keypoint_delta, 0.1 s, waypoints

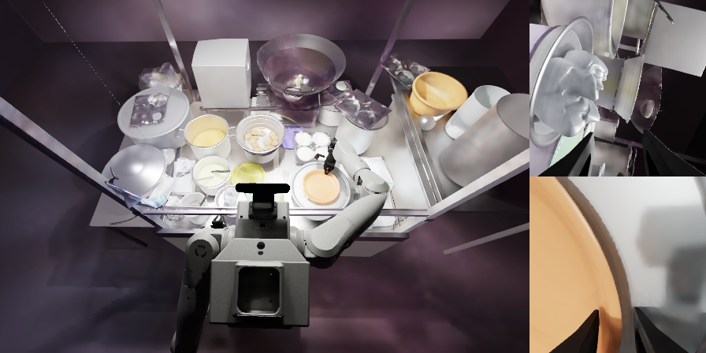R 378 1355 783, -16 90 -40, 37 43 82, 28. L -292 1343 480, 2 15 99, -17 -97 15, 38. Camera 1553, -2 87 49, 100 2 0

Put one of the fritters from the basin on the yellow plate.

R496491502492495495494501502 L501500500496496500498505498
